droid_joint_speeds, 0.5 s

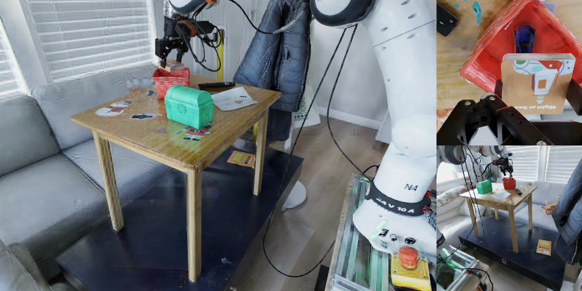R joints -13 33 13 -67 -10 116 10, 790 -70 118, 27 -4 -96, 17 99 0, 70. Camera 137 678 361, 44 -73 -52, -86 -51 1

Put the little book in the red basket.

[-0.01, 0.02, 0.00, 0.02, 0.01, 0.00, -0.01, 0.65]
